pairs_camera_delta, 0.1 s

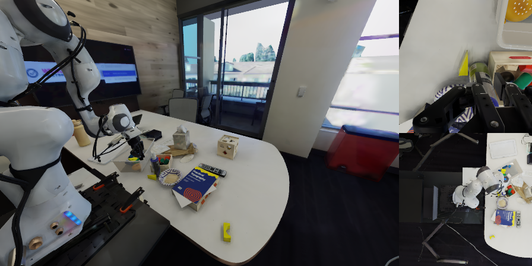R -369 155 828, 19 88 43, -4 -43 90, 23. Camera 655, -1 -90 -44

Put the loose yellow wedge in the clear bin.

position x=+15 y=+61 z=+2 rotation rx=+0.6 ry=+5.6 rz=-0.5 grip=+1
